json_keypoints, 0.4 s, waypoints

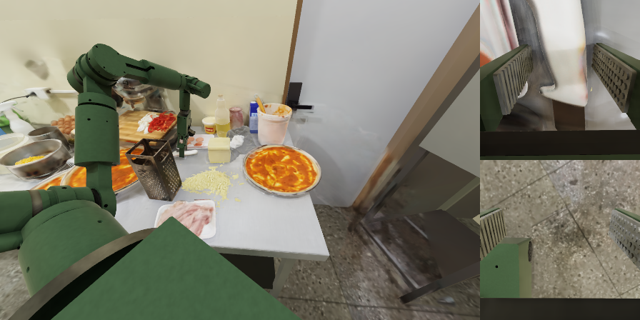R 371 -435 -85, 30 -1 -95, 1 -100 1, 85. L 497 676 18, -14 19 -97, -80 -60 0, 54. Base. Head 35 38. Camera 99 34 504, 64 45 -62, 57 -82 -1
{"right": {"points": [334.5, -433.9, 29.4, 370.0, -382.2, -85.7, 371.3, -487.4, -84.4]}, "left": {"points": [514.2, 653.3, 134.5, 467.4, 653.6, 17.9, 526.8, 698.3, 17.9]}, "base": [0.0, 0.0, 0.000], "head": [0.611, 0.663]}

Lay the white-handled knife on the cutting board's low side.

{"right": {"points": [334.5, -434.0, 29.2, 370.0, -382.3, -85.8, 371.3, -487.5, -84.6]}, "left": {"points": [514.0, 652.8, 134.2, 477.5, 661.4, 17.7, 515.4, 690.4, 17.8]}, "head": [0.609, 0.660]}
